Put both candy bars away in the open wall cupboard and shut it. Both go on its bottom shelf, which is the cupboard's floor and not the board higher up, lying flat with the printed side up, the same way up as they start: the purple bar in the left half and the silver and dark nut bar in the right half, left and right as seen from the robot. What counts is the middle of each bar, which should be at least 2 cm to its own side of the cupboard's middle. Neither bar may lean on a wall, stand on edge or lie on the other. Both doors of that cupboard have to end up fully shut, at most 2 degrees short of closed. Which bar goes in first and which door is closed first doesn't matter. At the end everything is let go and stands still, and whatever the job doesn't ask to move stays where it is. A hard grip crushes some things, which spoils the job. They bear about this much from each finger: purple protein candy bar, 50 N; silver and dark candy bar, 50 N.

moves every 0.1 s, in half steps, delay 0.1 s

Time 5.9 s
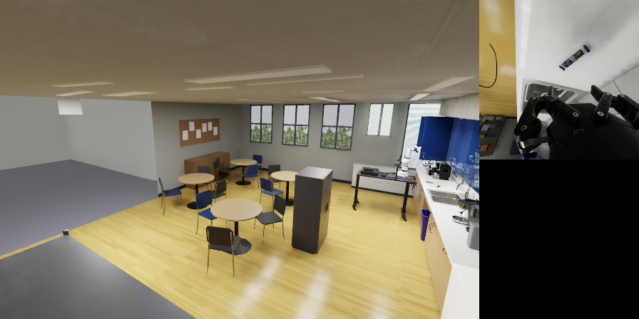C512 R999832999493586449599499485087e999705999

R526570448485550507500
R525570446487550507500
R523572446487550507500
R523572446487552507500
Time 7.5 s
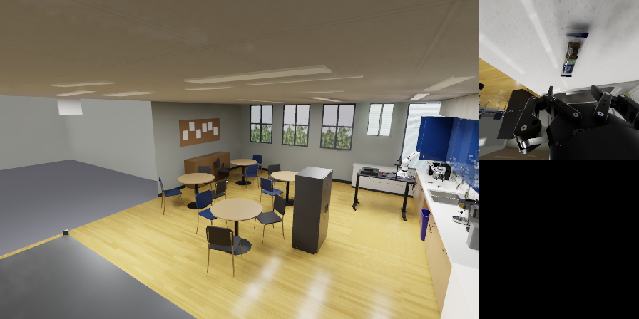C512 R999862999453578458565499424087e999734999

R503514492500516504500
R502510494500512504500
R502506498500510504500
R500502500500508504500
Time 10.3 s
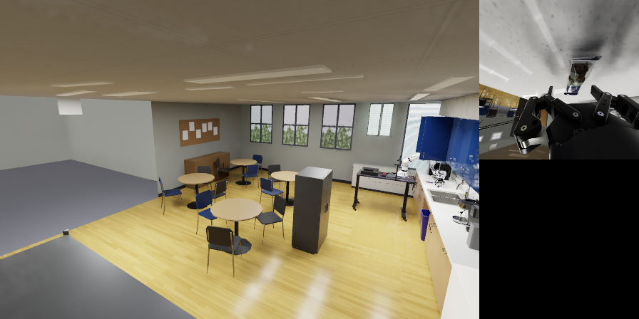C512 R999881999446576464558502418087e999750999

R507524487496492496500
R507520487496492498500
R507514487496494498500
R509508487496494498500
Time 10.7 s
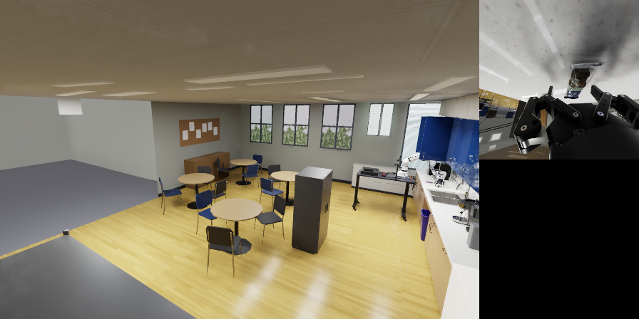C512 R999884999447576464558502419087e999751999

R509504487496494498500
R507504489496494498500
R505504490496494498500
R505504492498494498500
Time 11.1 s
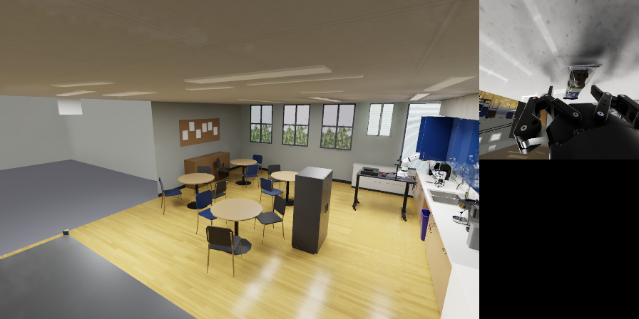C512 R999884999447576463559502419087e999752999

R502504496
hold
hold
hold
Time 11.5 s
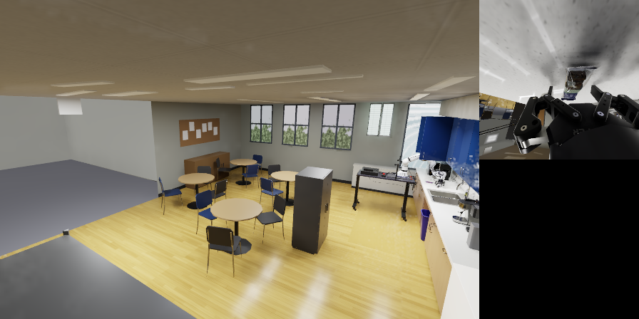C512 R999885999448576461560500420087e999752999

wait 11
R500496500
R500496500
R500496500
R500496500
R502496502500500500460
R502496502500500500460
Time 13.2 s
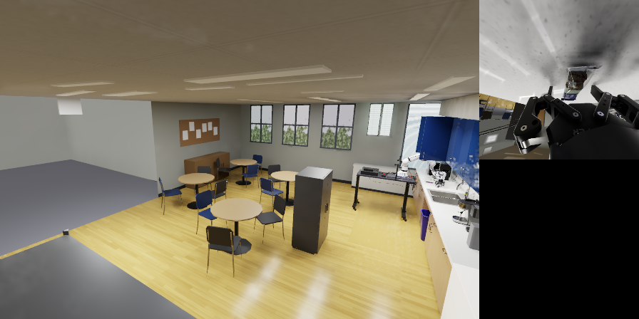C512 R999885999448577461560501420086e999752999

R502496502500500500460
R500498502500500500460
R500500504500500500460
R498504506500500500460
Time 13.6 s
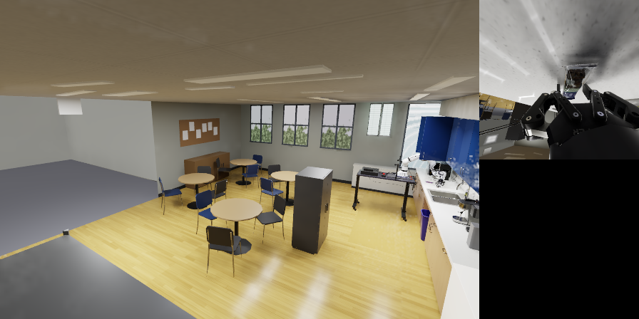C512 R999884999449576461560500420051e999752999

R498506506500500500460
R498508506502500500464
R498508506502500500472
R498508506502500500473
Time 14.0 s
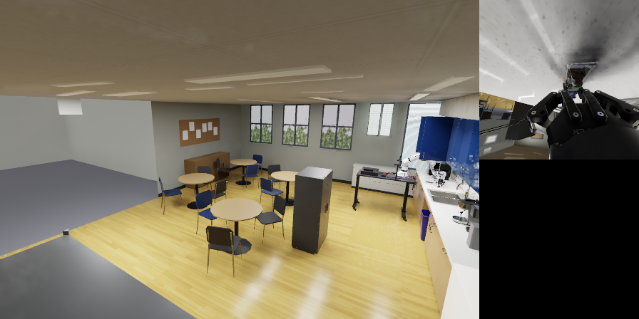C512 R999884999449576461561500420028e999751999

R498508506502500500473
R498508506
R498508506
R498508506
R498508506
R498484506
R498460506
R495414508502492500490
R497372508500482500490
R493336513500468500490
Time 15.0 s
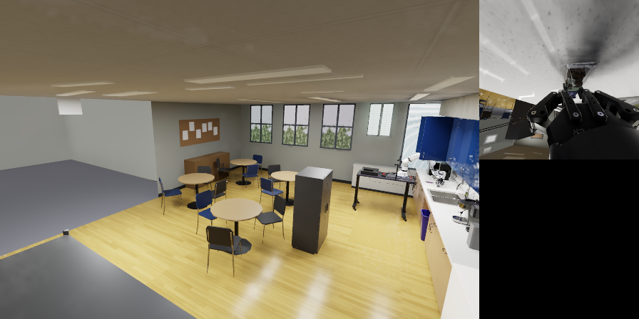C512 R999880999449577460561500421028e999747999

R484318519500460500490
R480360520502468502490
R474362524502464502490
R472360524502458504490
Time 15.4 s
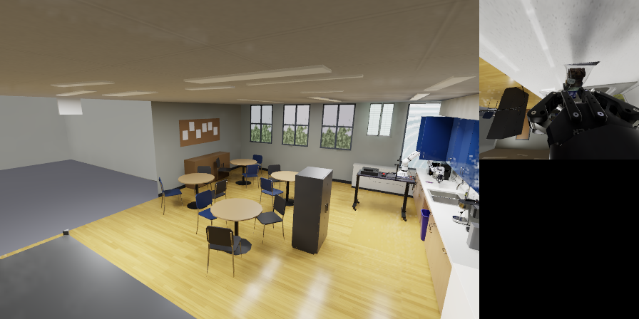C512 R999859999457577453573499431028e999731999

R472346522500450502490
R470330522500446502490
R468322523500444502490
R468322523500444502490
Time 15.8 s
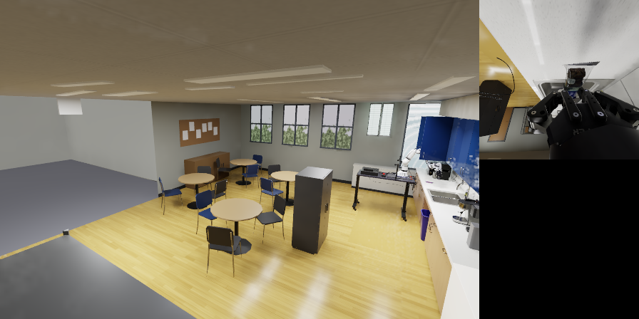C512 R999841999469577445587500450028e999716999

R468326523498444502490
R470332522498442502490
R470336520498442504490
R470338518498442504490
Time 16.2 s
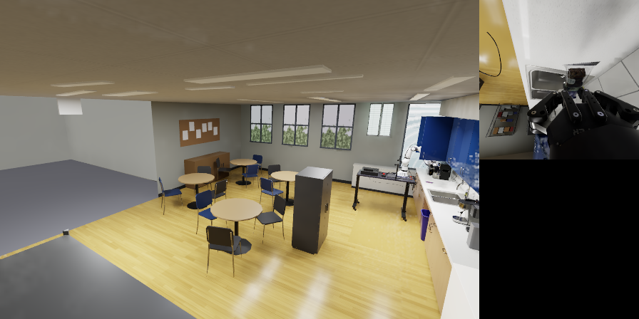C512 R999819999486578438597499477028e999705999

R472338518498444502490
R474338518498446500490
R474338518498446500490
R476340518498444502490
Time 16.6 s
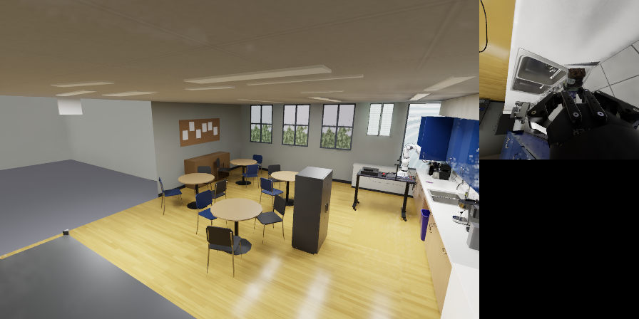C512 R999798999503577437600500505028e999700999

R480340520498444502490
R486338521498442500490
R490336521498442500490
R488338521500442500490
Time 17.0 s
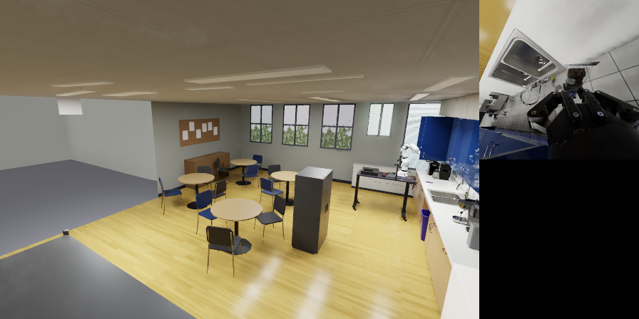C512 R999776999521576439595500532028e999701999

R490332521502444502490
R493324515502442502490
R497316510502444500490
R499314506502444500490
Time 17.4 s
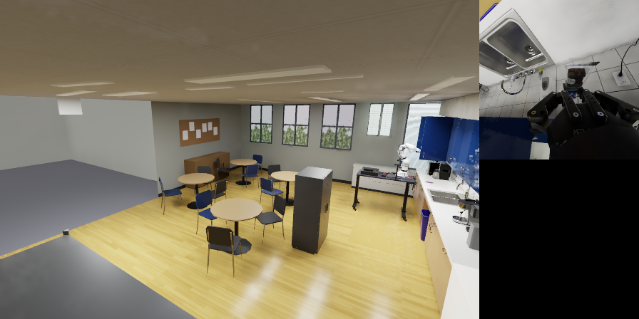C512 R999755999536576446583501556028e999705999

R504314502502446500490
R508314501502448502490
R510328497502454502490
R513342493502460502490
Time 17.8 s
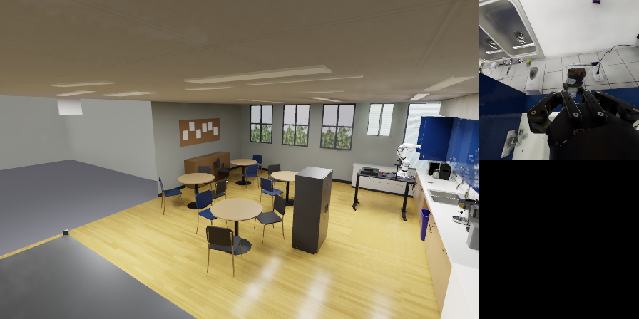C512 R999732999548576457566500575028e999708999

R511386491502472502490
R511424487502482502490
R511454485502490502490
R511468485500494502490
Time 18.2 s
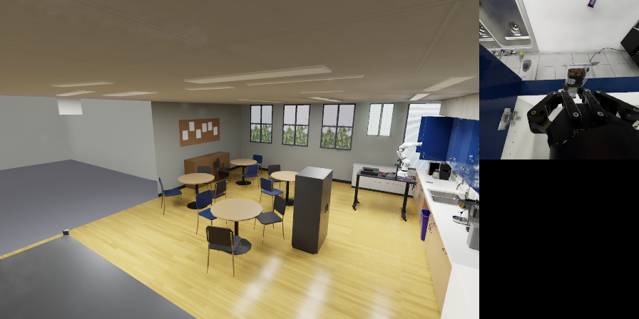C512 R999718999553576463557500582028e999708999

R511472487
R509472487
R505468486
R501466486
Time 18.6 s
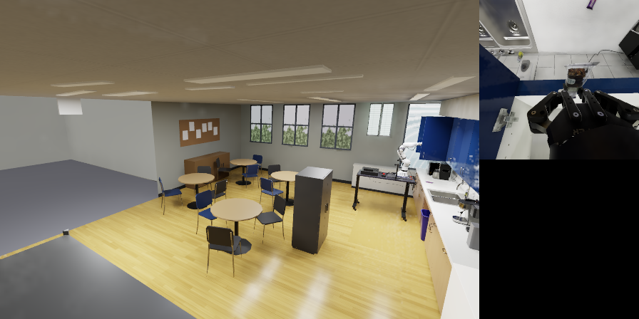C512 R999719999553577465555500583028e999707999

R497468488
R495476494
R494488498
R496498500
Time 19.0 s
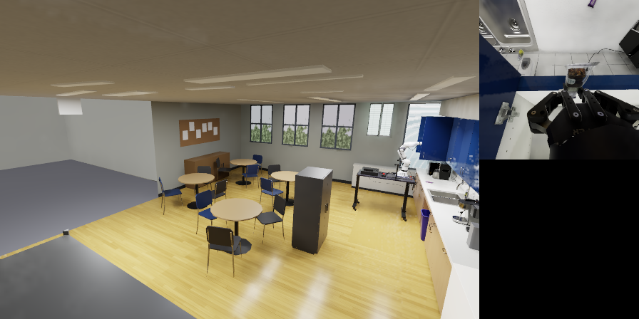C512 R999715999553577464555501584028e999706999

hold
R500504502
R500504504
R500504504
R500504504
R500504504
R500504504
R500504504
R500502504
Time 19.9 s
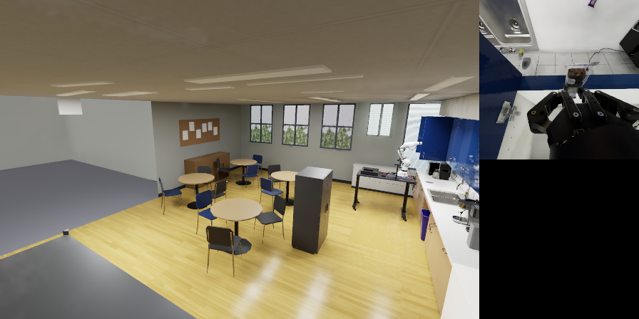C512 R999714999553577464555500583028e999706999

hold
hold
hold
hold
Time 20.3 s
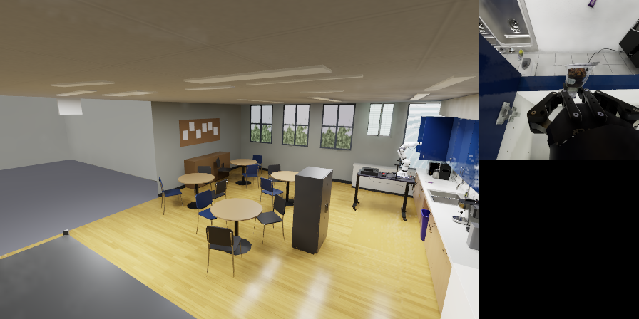C512 R999715999553577465555500583028e999706999

hold
hold
hold
hold
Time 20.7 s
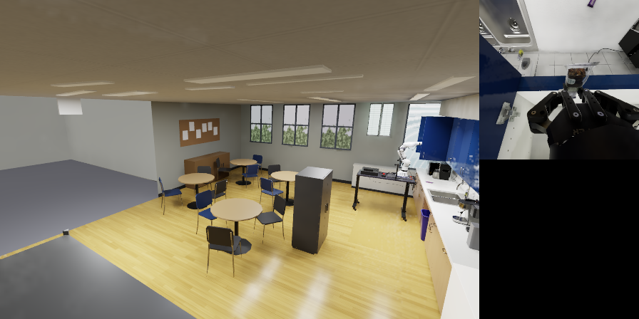C512 R999715999554577465555500584028e999707999

R521500486
R538502473
R556502461
R567502447
R569498438
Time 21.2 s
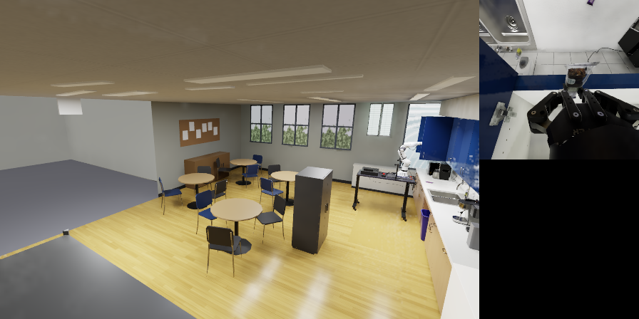C512 R999716999555576465554499584028e999706999

R570494434
R570490432
R570488432
R570486432
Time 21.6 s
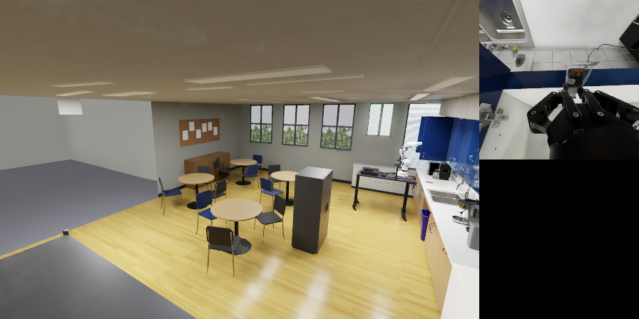C512 R999717999555576466554498584028e999704999

R572486432496502504490
R572486432496502504490
R572486432494502505490
R572484432493502507490
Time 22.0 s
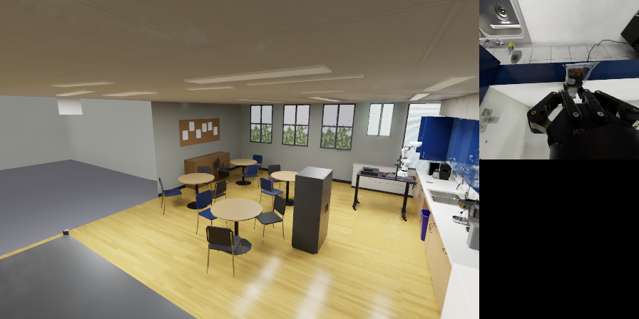C512 R999718999556576468554496584028e999702999

R572484434493502507490
R571484438493502509490
R573486442491502511490
R573488444491502511490
